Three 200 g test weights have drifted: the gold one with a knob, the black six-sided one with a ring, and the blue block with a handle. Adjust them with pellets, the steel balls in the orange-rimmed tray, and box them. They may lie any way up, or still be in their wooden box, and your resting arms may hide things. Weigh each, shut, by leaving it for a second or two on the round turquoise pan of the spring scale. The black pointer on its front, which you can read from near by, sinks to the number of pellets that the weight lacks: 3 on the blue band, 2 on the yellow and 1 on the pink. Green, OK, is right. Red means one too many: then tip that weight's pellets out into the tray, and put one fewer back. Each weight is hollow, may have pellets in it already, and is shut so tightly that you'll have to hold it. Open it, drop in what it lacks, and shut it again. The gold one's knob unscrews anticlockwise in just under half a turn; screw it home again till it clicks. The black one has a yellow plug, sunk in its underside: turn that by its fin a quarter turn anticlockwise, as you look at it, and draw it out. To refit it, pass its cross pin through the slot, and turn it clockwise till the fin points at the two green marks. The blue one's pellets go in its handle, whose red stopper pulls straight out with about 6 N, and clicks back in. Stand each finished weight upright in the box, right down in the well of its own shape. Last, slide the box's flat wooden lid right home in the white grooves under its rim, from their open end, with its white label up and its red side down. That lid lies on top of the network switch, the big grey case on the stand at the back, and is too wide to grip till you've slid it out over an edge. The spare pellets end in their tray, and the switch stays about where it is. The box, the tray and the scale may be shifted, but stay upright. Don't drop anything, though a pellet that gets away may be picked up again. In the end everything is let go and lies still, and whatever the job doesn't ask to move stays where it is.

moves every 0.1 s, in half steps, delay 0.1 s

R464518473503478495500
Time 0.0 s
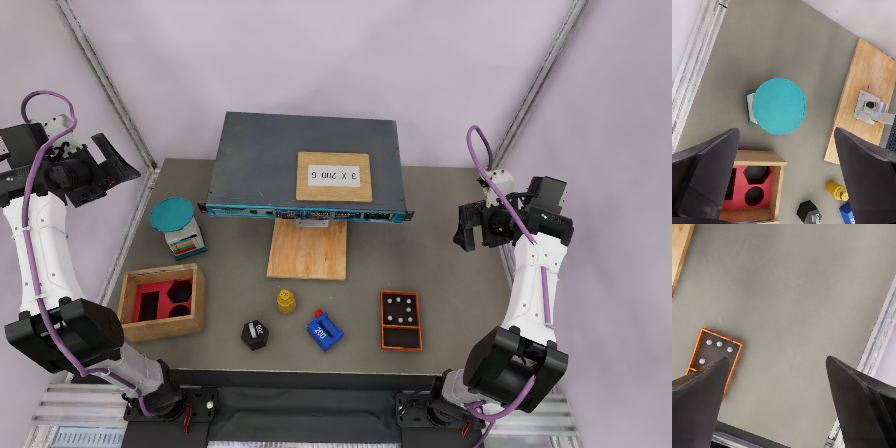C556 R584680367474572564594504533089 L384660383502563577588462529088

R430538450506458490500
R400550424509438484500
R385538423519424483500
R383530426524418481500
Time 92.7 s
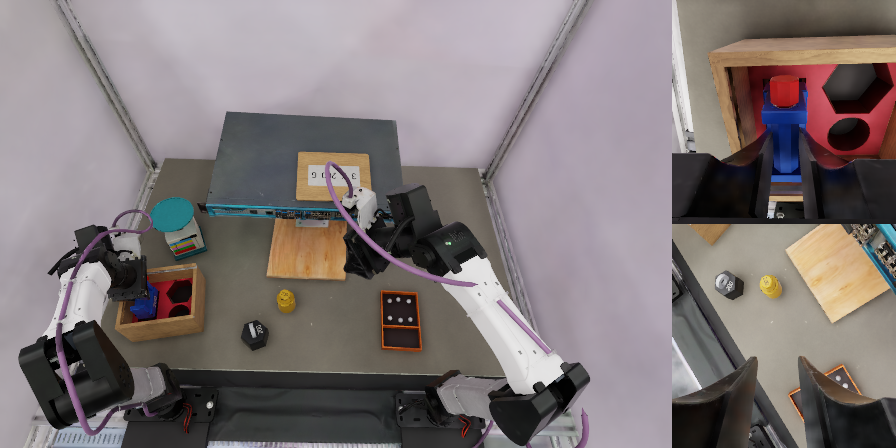C556 R511669341432566532554517582037 L385719341493594535599501516022

L497510501495498497490
L496510503495498497490
L496508503
L497506505497498498490
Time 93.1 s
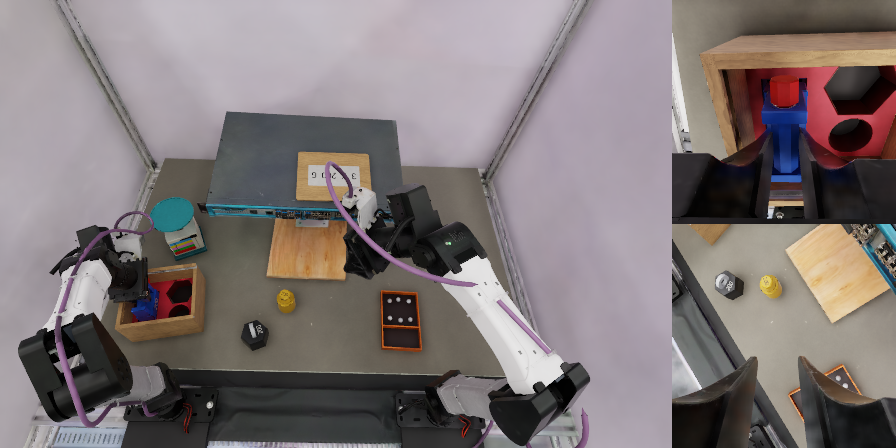C556 R511669341432566532554517582037 L385722341495595532599500516022

L498508503
L498510503500500500490
L499508502
L500510500
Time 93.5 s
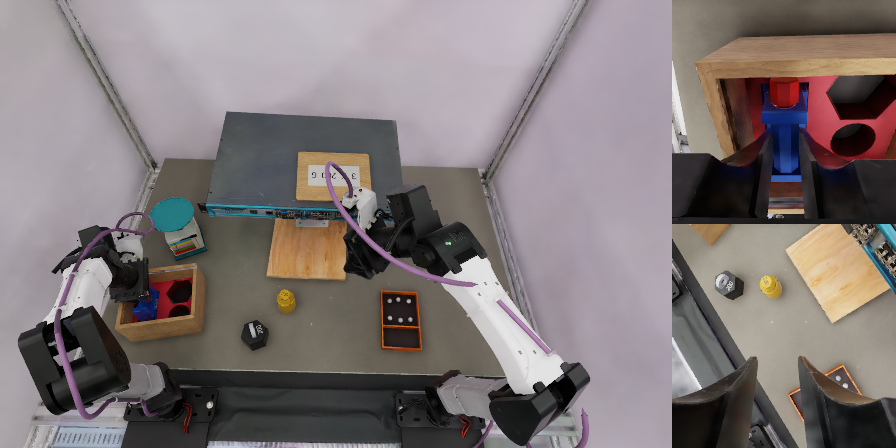C556 R511669341432566532554517582037 L385723342496595530599499516022

L501514498503500502490
L500512500
L500512500
L499512502505500503490
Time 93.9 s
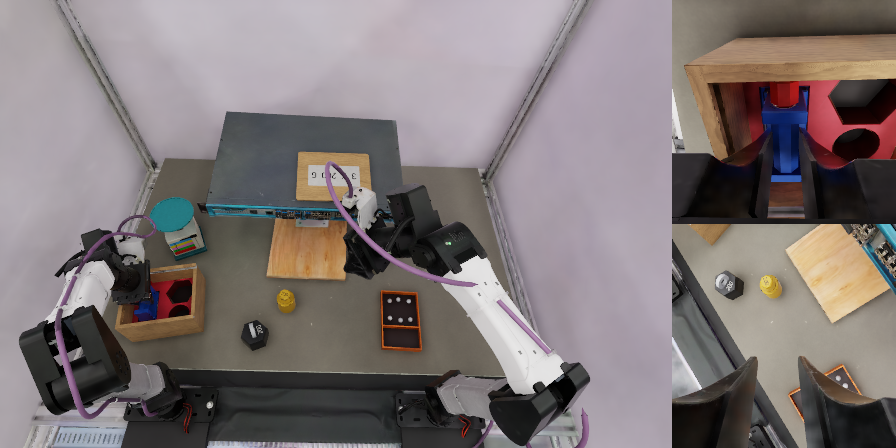C556 R511669341432566532554517582037 L385726341495595531599500516022

L500510500
L500512500505500503490
L499510502505500503490
L499508502505500503490
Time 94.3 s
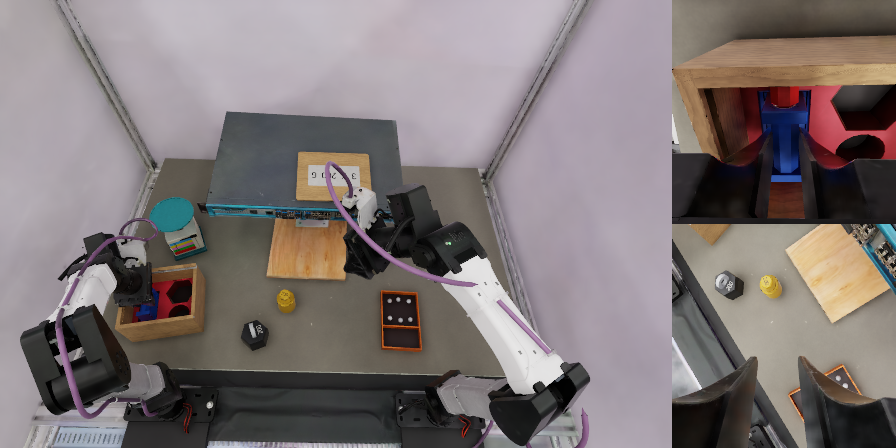C556 R511669341432566532554517582037 L385729341495595532599500516022

hold
hold
hold
hold
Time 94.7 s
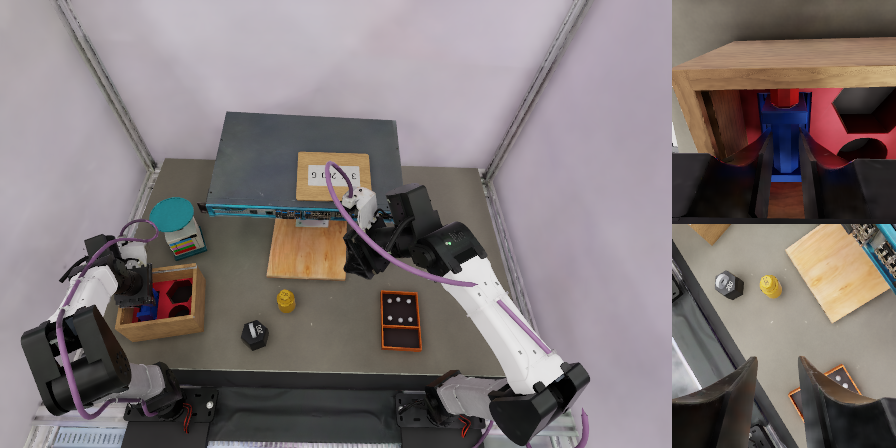C556 R511669341432566532554517582037 L385729341494594533599500516022

hold
hold
hold
hold
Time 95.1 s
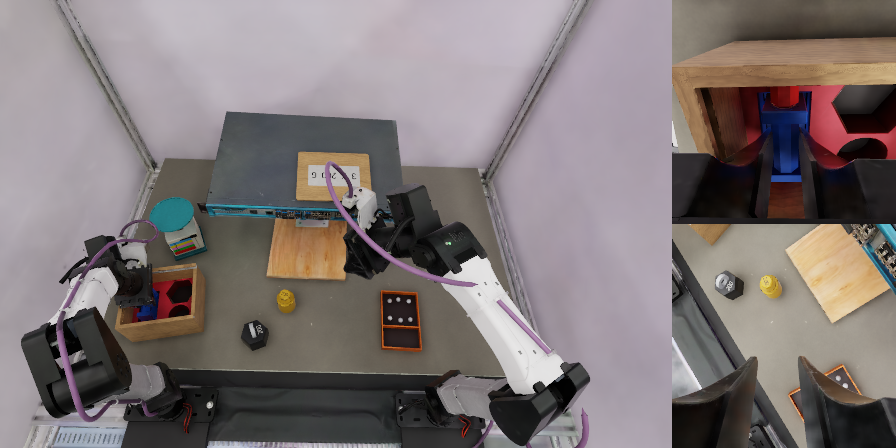C556 R511669341432566532554517582037 L385729341494594534599501516022

hold
L500500500500500500514
L500500500500500500510
L500500500500500500509
hold
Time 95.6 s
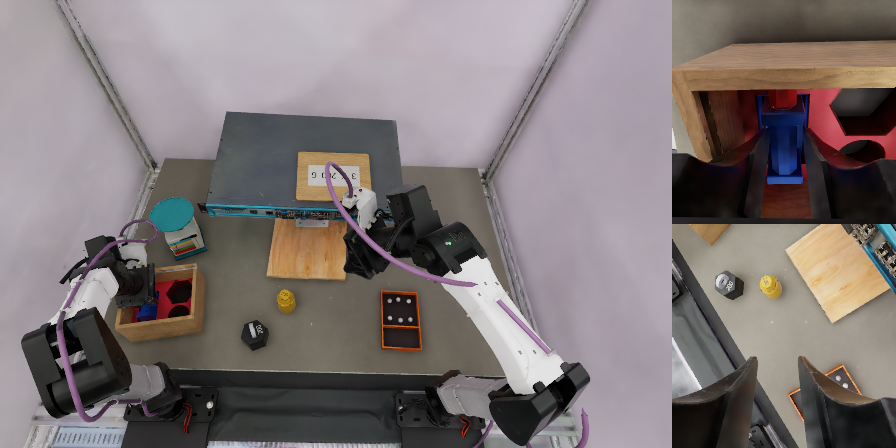C556 R511669341432566532554517582037 L385729342494593535599500516032

L497500496
L497500496
R470538500501486489509 L498482495
R440576501503474479509 L497464496
R415612501507464472506 L497436496
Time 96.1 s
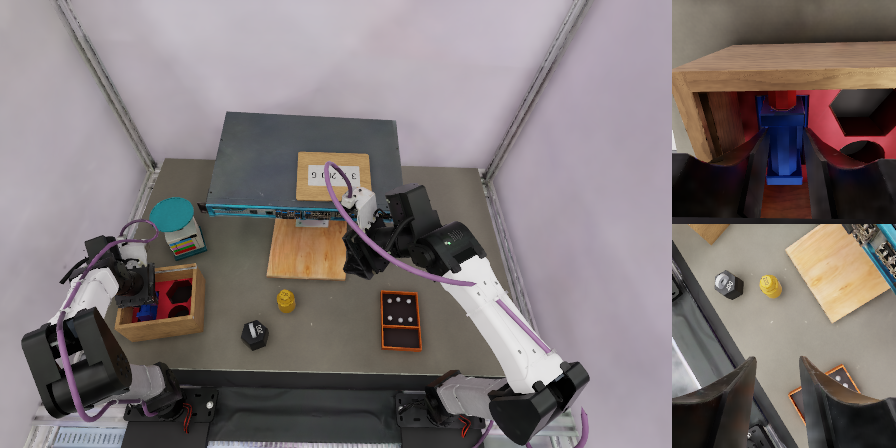C556 R509670341432567530553516583042 L385729342495594535599500516032

R408632501512460466500 L497408498
R414628507520462468500 L498392503504498505500
R412614511529464473500 L504392500507496504500
R411612517529462477500 L524394511520492504500
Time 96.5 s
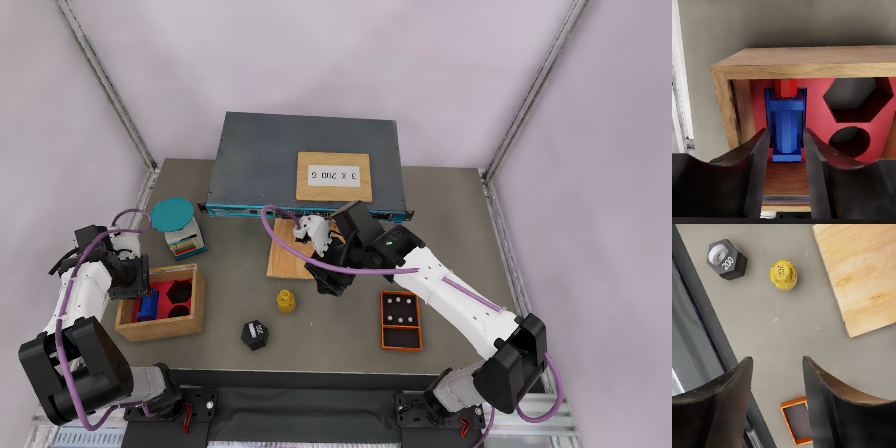C556 R495691338440578516536509593046 L384718344493592538599501516032

R411614520524460477500 L540390527533488507500
R415604533516464479500 L548388541544484506500
R417592539510470483500 L550384550551482508500
R422554550504478489500 L533398548547480506500
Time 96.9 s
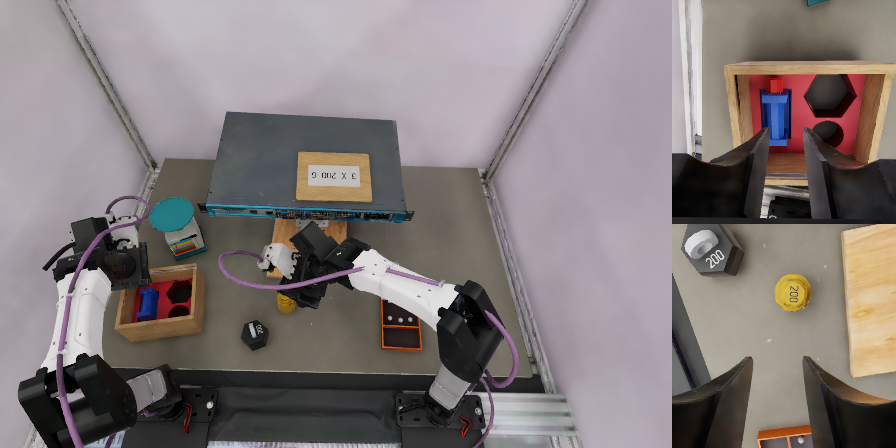C556 R483711339449586508519501598046 L389705346489585551598503518032

R425524557503484495500 L521412548541480504500
R448498540503490499500 L509436537529482502500
R477490517500492500500 L501452528520486502500
R502490497499494497500 L497460521515490502500
